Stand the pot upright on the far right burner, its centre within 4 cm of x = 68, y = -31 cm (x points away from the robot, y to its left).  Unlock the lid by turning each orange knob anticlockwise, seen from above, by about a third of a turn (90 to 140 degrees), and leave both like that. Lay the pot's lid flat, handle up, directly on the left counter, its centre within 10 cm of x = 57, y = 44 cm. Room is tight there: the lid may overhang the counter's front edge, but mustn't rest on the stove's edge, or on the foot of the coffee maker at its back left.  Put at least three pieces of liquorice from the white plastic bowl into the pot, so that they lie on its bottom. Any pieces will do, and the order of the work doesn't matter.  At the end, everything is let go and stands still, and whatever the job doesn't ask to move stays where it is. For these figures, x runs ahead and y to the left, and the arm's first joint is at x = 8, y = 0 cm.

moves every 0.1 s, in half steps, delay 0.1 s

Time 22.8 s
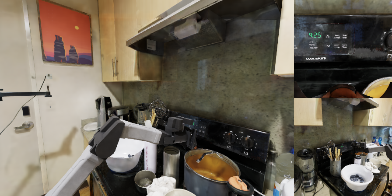C507 R564586412575523562564501423051

R472502518500426500500
R478502517502430498500
R489500511504444498500
R499498506504454498500
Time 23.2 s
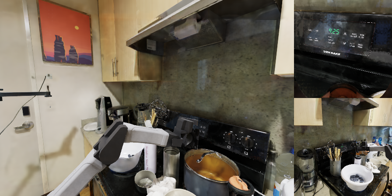C507 R562586412548525584586501450051

R499498506504470498500
R498500504504482498500
R514490496504500498500
R529480490502512498500
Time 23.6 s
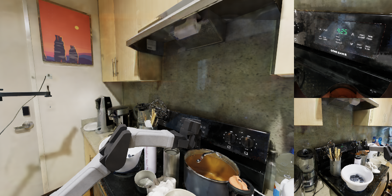C507 R562586412540524589591502458051

R535470486502536496523
R538458479503556496523
R531462470502578496513
R518460470500588498500
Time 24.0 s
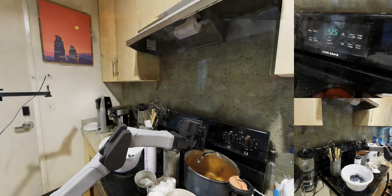C507 R566586411555524580582503443075

R514462464500600496500
R511466460500604496500
R503468459502604496500
R499470460501602494500
